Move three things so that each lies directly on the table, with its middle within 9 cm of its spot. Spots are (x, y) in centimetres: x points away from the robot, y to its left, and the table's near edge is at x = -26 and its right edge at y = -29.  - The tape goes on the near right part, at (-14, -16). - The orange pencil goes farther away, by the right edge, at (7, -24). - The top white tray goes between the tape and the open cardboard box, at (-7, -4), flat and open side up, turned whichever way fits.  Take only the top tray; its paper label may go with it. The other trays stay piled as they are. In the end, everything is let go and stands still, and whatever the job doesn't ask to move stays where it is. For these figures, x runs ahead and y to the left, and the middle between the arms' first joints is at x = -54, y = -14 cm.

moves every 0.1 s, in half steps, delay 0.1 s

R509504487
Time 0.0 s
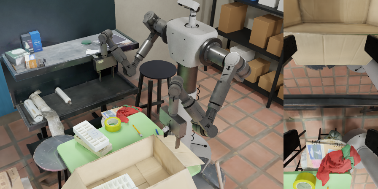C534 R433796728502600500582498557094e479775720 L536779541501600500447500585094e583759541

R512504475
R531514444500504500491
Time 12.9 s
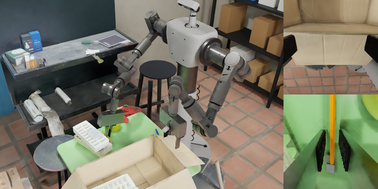C534 R442835616478596485579527554018e478762704 L536779541501600500447500585094e583759541

R510402524503500495500
R535436569510500485518
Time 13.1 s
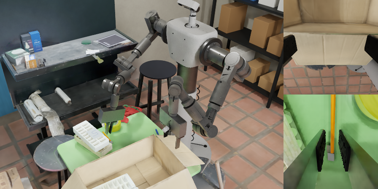C534 R443824618480597486580525555018e476761705 L536779541501600500447500585094e583759541

R560482612516500477518e505552542
R563504622517502475517e515560546
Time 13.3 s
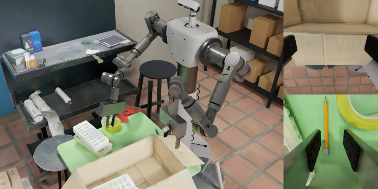C534 R449820630488599491581515557035e476765708 L536779541501600500447500585094e583759541

R559502609514502478512
R541504578510500485508
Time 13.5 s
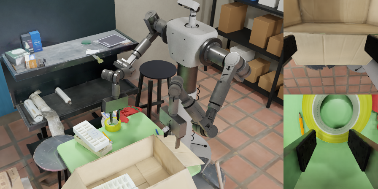C534 R456821642496600497582505556047e477770713 L536779541501600500447500585094e583759541

R522502543506500492500
R511502519503500495500
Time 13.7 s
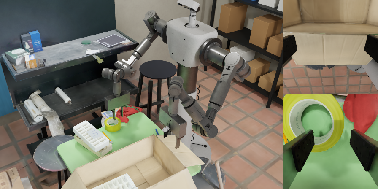C534 R458821647499600500582501557051e477772715 L536779541501600500447500585094e583759541

R503500507
hold
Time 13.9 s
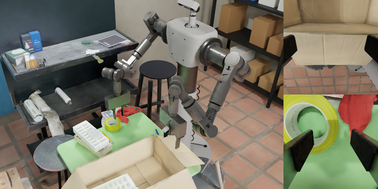C534 R459821647500600500582500557051e477773716 L536779541501600500447500585094e583759541

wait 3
R498514503
R497526508
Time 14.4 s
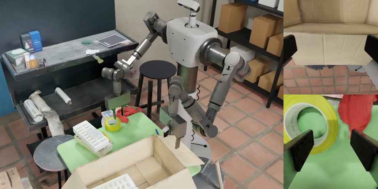C534 R459822648500600500582500557051e477773716 L536779541501600500447500585094e583759541

R497542508
R497556508
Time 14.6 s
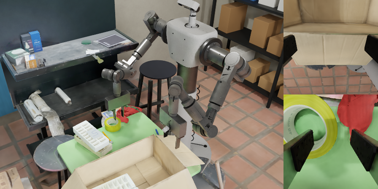C534 R458826649500600500582500557051e478775718 L536779541501600500447500585094e583759541

R499548504
R499538502
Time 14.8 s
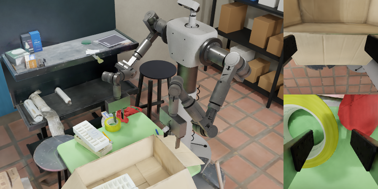C534 R459832649501600500582499557051e479777719 L536779541501600500447500585094e583759541

R500518500500500500460
R500506500500500500460
